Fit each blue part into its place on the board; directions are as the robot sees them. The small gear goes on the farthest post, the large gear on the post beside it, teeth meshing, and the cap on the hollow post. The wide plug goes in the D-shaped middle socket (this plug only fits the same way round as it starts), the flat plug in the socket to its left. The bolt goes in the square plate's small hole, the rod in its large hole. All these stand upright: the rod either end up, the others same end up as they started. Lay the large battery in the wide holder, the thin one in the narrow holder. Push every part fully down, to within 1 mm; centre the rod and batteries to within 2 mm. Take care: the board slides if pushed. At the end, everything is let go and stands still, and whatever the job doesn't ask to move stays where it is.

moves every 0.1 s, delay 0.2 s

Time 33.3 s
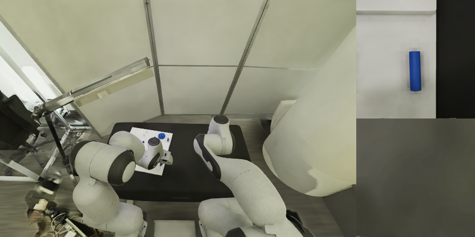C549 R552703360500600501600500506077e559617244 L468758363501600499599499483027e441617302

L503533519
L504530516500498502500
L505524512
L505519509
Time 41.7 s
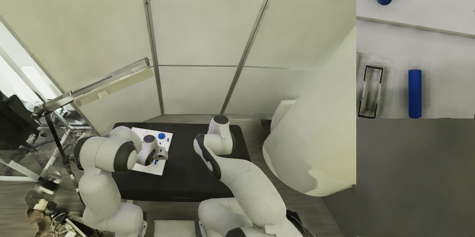C549 R552703360500600501600500506078e559617244 L459763371500600499600500498029e439620309

hold
hold
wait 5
L499509504
L500515507
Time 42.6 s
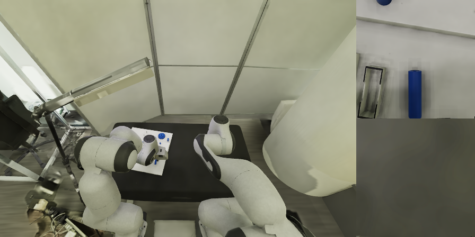C549 R552703360500600501600500506078e559617244 L458763371500600499600500498029e440620310

L501521510
L502520510
L502520508
L502518506
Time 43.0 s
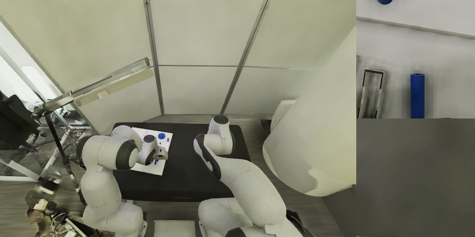C549 R552703360500600501600500506078e559617244 L458767372500600498600500499029e440622313

L501516504
L501514504
L501513504
L501512504
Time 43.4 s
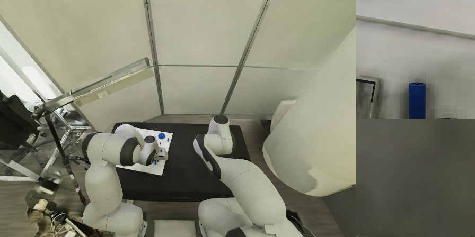C549 R552703360500600501600500506078e559617244 L458771373501600497600499499029e441625317

L501511503
L502508503
L502505502
L502503502
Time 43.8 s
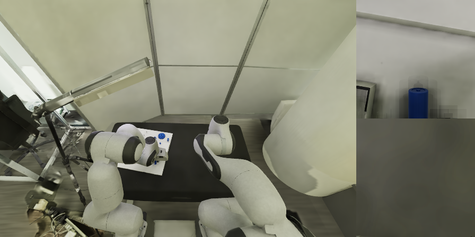C549 R552703360500600501600500506078e559617244 L458774373501600497600499499029e442626320

L501501502
L501501502
L501501502
hold
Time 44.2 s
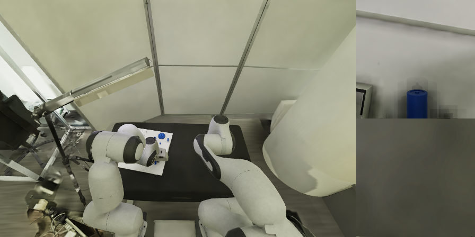C549 R552703360500600501600500506078e559617244 L458774374500600498600500499029e442627321

hold
hold
hold
hold
